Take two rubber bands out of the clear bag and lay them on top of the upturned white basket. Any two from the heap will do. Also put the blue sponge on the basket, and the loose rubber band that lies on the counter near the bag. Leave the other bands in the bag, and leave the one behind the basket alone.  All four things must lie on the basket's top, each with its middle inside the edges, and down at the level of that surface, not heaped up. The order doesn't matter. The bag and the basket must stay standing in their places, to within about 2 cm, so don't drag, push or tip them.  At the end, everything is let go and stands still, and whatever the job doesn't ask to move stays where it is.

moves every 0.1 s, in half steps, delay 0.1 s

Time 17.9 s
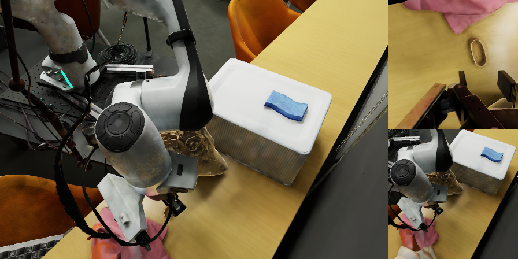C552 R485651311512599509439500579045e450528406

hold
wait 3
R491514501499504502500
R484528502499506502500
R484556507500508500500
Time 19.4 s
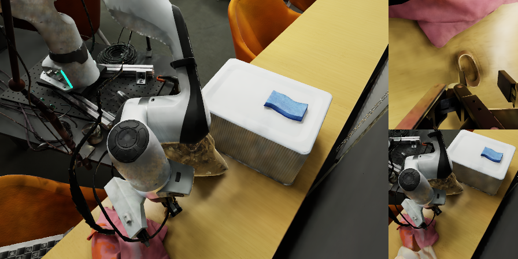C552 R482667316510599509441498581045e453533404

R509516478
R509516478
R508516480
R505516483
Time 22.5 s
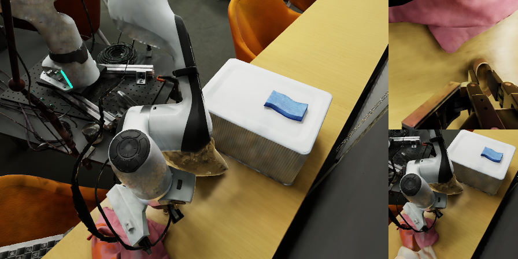C552 R483669313511599509442499581020e454537402

hold
R499480502
R501458503
R502434501499502497490
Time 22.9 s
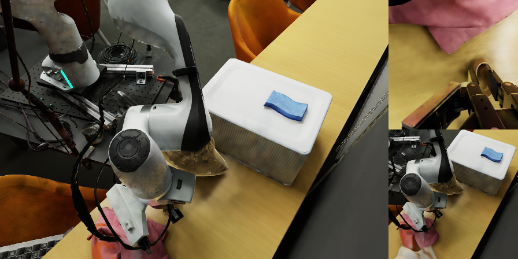C552 R483668313510599508442499581020e454536403

R506418500
R524400488503508497490
R542390476503510497490
R575380470503514499490
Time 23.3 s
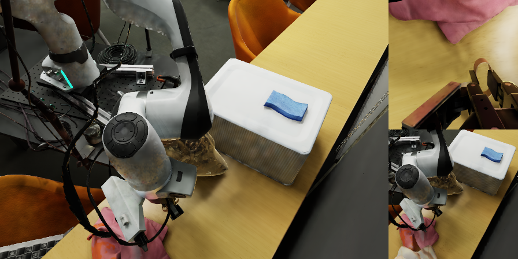C552 R484657311511599507444500583020e452531405

R603374464503514499490
R620382487503514499490
R627392507502514501490
R623406544501514503490
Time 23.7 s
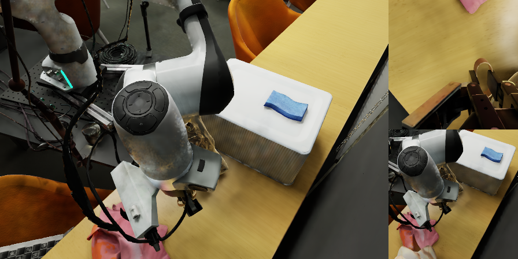C552 R497637308513599507451500587020e450527408

R617414574501514503490
R607426609501514503490
R597432633501514503490
R580442652502516501490
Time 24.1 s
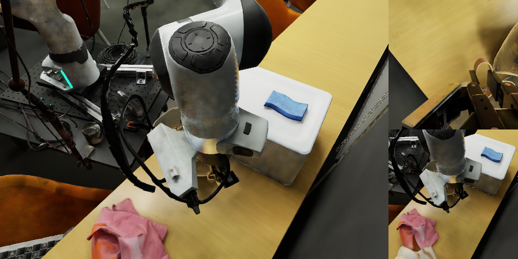C552 R515624318513599506458500591020e451524415

R567450664502516501490
R556460670502516501490
R551468670501516498490
R549478671499518497490
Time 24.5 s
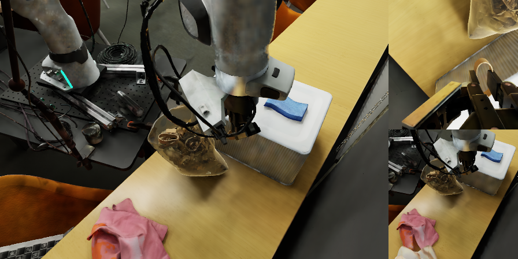C552 R527616343512599506466499594019e449517430

R546484672497518497490
R544492672497518497490
R546496672497516497490
R548508669497516497490
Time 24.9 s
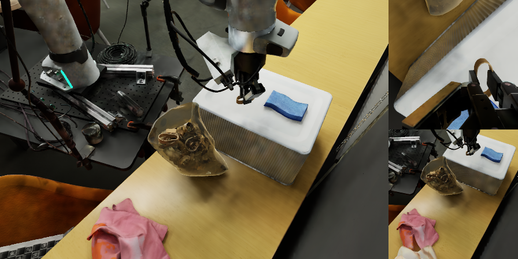C552 R534615370512599505474499597019e443511443

R550518663497516497490
R547532634497516497490
R545544607497514497490
R535552562498512495490
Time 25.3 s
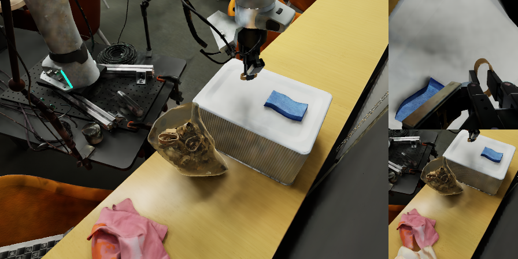C552 R540618395511599504482498598019e440510454

R530558527496508494490
R525554502496506494490
R523550490496504494490
R526534489498502495490
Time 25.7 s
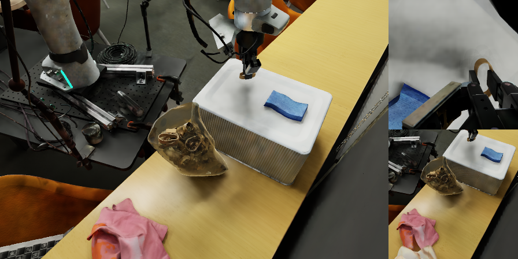C552 R541626403512599503486498599019e441512457

R526520489
R528510490
R530504491498498495490
R529504492498498495490
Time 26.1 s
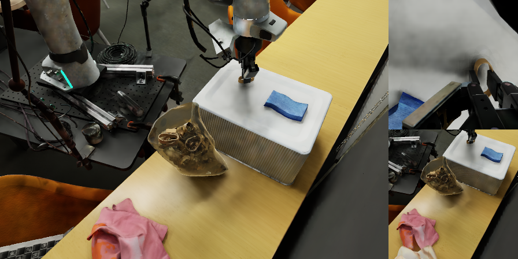C552 R540629402511599503487498599019e442513457

R529504492498498495490
R526504494498498495527
R520506493497498497527
R511506494496498498527
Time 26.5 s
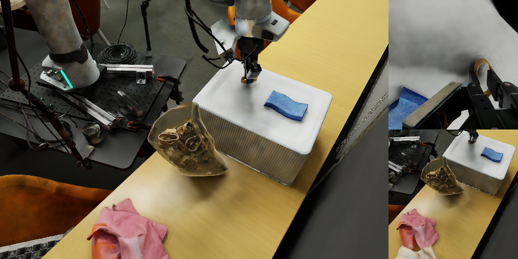C552 R543629402513599503487499599023e443514457

R506504496498498499519
R500500500500498500510
hold
R497496501
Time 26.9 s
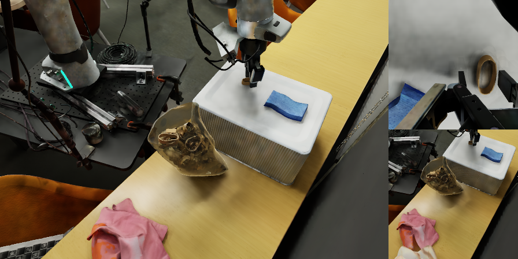C552 R544630401514599502486500599046e444516458

R497496503
R497496503
R497496503
R497496503
R497496503
R497496503
R497496503
R497496503
R497476503
R497456503
R488434493499510502500
R478418485498520504500
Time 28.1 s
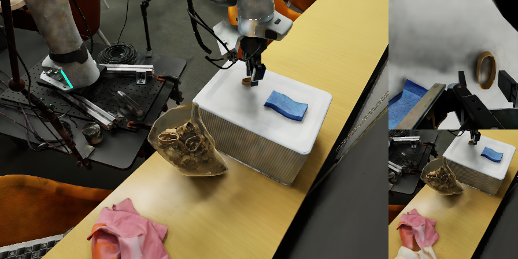C552 R545627400515599502486500599046e443514457

R456408460497536507500
R436406439496548509500
R416412416495558511485
R401418403498562510485
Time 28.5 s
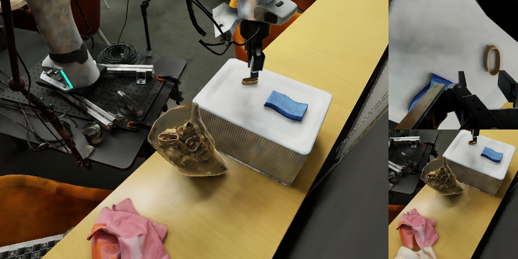C552 R541614393514599499502501600045e438510457

R394428396498564510487
R392434395498564510500
R392442395498564510500
R394446394498566510500
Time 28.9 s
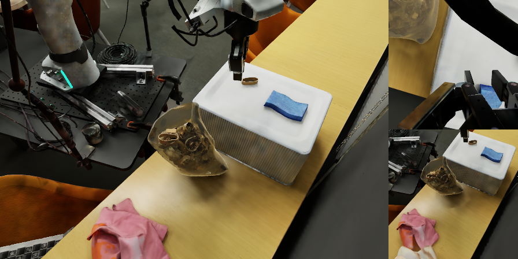C552 R526602375509599495532502595030e434506455

R395454392497566512500
R397460388497566512500
R395472381497566512500
R396482375497566514500
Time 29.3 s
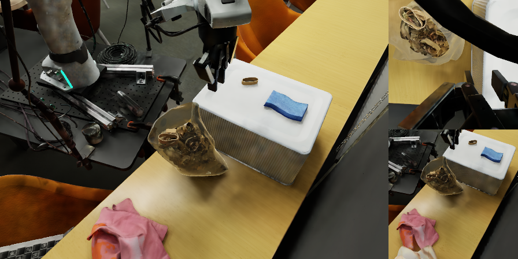C552 R510597358504600495559501581030e433505451

R403494383496560516500
R417500392494556515500
R443502418494544515500
R466504441493534512500
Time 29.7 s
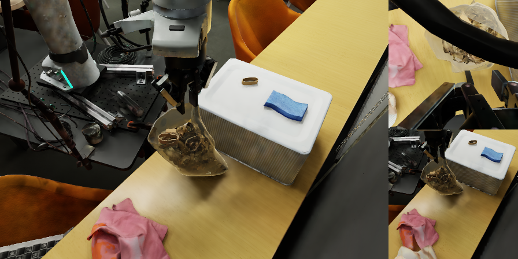C552 R494597340500600497579502561030e436506445

R490500468494522510500
R504496484494514510500
R511492494494510508500
R514490497493508506500
